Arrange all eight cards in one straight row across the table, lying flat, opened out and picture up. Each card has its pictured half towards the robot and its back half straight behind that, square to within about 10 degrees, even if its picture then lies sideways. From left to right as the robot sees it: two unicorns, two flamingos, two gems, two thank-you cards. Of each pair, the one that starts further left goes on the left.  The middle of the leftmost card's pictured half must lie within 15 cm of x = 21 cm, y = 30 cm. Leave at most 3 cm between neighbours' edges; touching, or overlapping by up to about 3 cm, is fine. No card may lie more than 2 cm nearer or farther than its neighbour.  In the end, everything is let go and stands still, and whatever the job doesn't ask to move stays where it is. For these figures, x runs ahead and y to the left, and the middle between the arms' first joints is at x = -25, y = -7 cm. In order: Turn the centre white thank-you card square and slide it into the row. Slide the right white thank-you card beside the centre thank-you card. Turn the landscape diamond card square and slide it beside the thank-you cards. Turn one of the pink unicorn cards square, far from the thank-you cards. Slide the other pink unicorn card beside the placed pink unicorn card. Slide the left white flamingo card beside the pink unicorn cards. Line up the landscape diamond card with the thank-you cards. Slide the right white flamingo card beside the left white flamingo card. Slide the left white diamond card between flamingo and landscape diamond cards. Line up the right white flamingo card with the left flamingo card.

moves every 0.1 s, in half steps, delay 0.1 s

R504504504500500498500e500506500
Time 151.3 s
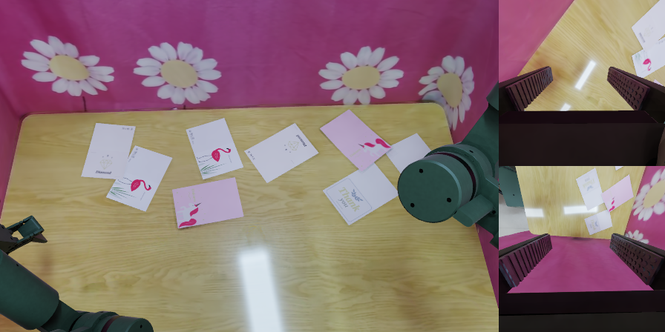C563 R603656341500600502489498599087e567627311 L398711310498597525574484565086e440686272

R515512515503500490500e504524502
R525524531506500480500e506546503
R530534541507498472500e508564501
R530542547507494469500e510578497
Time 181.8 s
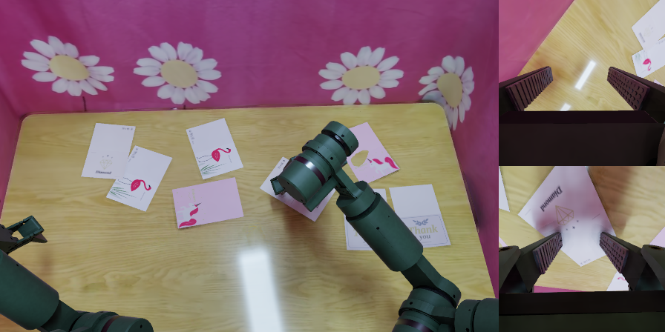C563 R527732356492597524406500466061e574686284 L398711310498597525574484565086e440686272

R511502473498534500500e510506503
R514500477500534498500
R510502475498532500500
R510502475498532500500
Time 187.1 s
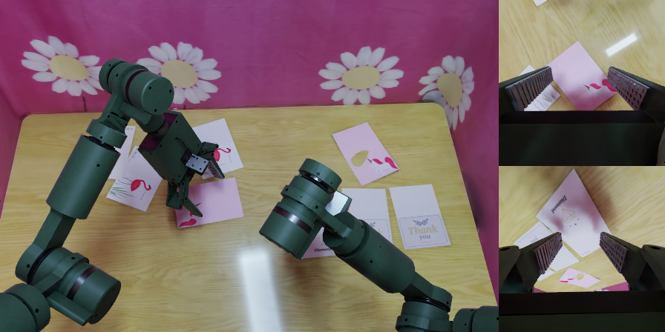C563 R538723334515597521416501554061e570686282 L483725345535592483456500410086e428669293

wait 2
L500506500500500500473
L500512498500500500473
L498512498500500500481
L498510500
L498508500500500500506
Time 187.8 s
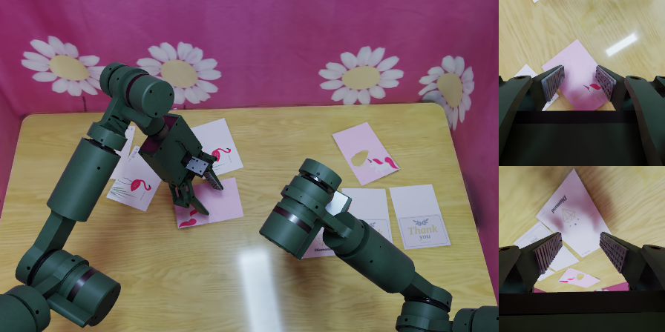C563 R538723334515597521416501554061e570686282 L483727344535592483456500410055e428670293

L498506498
L498506498
L498508500
L500508500
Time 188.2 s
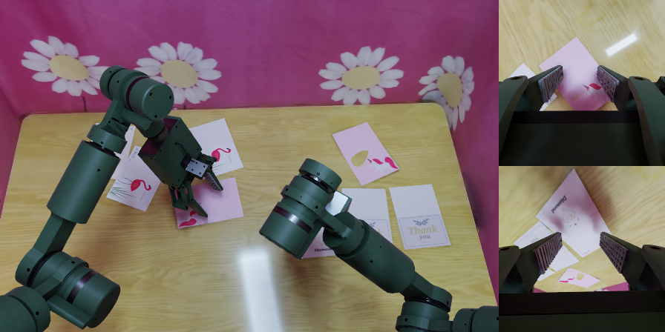C563 R538723334515597521416501554061e570686282 L482728344535592483456500410058e428671292

L500506500
L498506500
L498506498
L500504498
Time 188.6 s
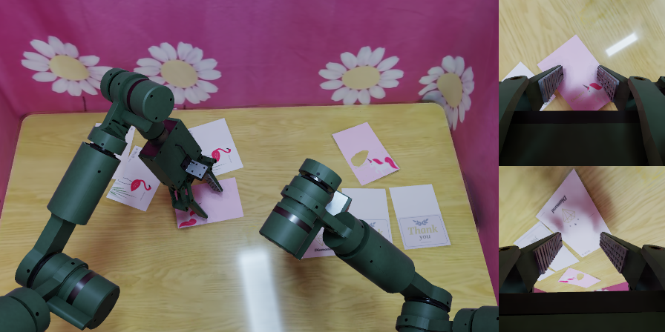C563 R538723334515597521416501554061e570686282 L482730344535592483456500410058e428671292

hold
L500504502
L500504502
L500504500
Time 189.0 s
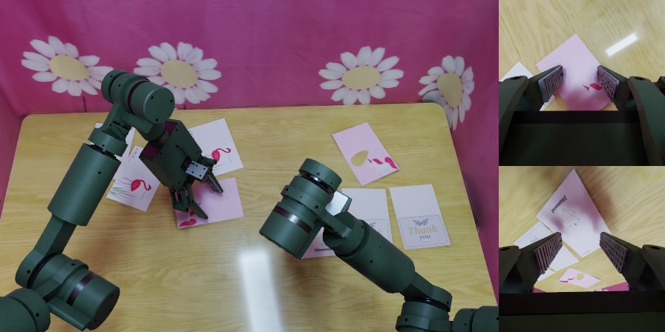C563 R538723334515597521416501554061e570686282 L482731344535592483456500410058e428672292

L500504500
L498504500
L498506500
L500506500
